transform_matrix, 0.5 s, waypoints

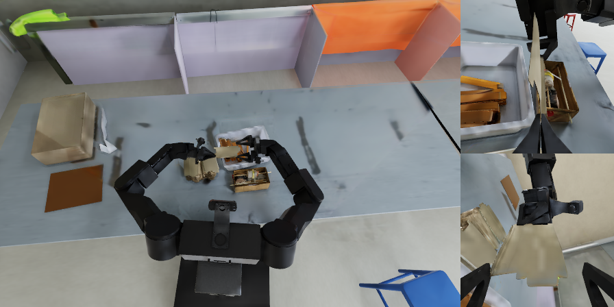R 493 -47 245, -14 99 -3, 32 7 94, 89. L 468 82 215, 7 -94 -32, -97 -14 18, 1. Camera -170 -38 1333, 51 3 -86, 6 -100 1
right matrix: -0.936 0.323 -0.136 0.493 -0.118 0.075 0.990 -0.047 0.330 0.943 -0.032 0.245; gripper: 0.089
left matrix: 0.214 -0.974 0.071 0.468 -0.303 -0.135 -0.943 0.082 0.929 0.180 -0.325 0.215; gripper: 0.001

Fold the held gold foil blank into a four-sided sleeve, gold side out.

right matrix: -0.761 0.635 -0.133 0.512 -0.087 0.104 0.991 -0.040 0.643 0.765 -0.024 0.241
left matrix: 0.214 -0.974 0.071 0.468 -0.305 -0.135 -0.943 0.082 0.928 0.180 -0.326 0.215; gripper: 0.000
